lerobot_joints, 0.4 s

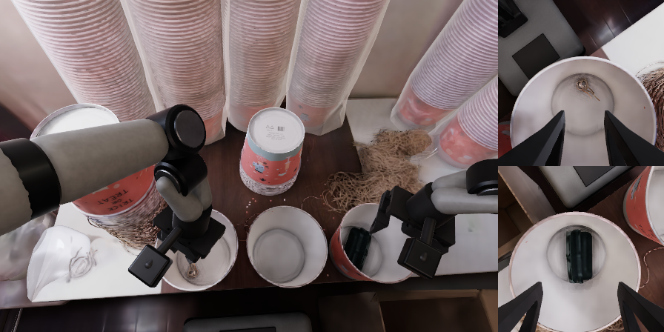R joints -77 68 -89 -93 -10 -42 -60, 318 -260 201, -21 16 -96, 56 83 2, 64. L joints -83 21 -95 -74 -41 -79 -41, 318 121 182, -32 24 -92, 58 82 1, 33. Camera 223 28 693, 46 -6 -88, -7 -100 4
{"right_j1.pos": -76.7, "right_j2.pos": 68.1, "right_j3.pos": -89.2, "right_j4.pos": -93.2, "right_j5.pos": -9.6, "right_j6.pos": -42.3, "right_j7.pos": -59.9, "right_grip.pos": 71, "left_j1.pos": -82.8, "left_j2.pos": 21.3, "left_j3.pos": -95.5, "left_j4.pos": -74.1, "left_j5.pos": -41.4, "left_j6.pos": -78.8, "left_j7.pos": -41.5, "left_grip.pos": 37}

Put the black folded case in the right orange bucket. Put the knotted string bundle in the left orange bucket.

{"right_j1.pos": -76.9, "right_j2.pos": 68.2, "right_j3.pos": -89.2, "right_j4.pos": -93.0, "right_j5.pos": -8.3, "right_j6.pos": -43.1, "right_j7.pos": -61.3, "right_grip.pos": 73, "left_j1.pos": -84.0, "left_j2.pos": 21.2, "left_j3.pos": -97.3, "left_j4.pos": -74.4, "left_j5.pos": -42.4, "left_j6.pos": -78.8, "left_j7.pos": -38.6, "left_grip.pos": 37}
